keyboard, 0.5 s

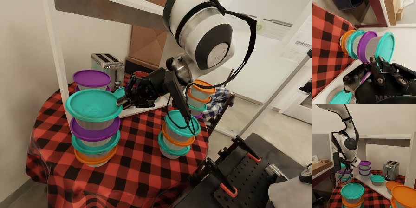R -47 248 328, -74 64 -19, -61 -77 -18, 13. Camera 494, 13 56 82, 97 -24 0

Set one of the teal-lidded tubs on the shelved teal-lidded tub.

> f1 x13
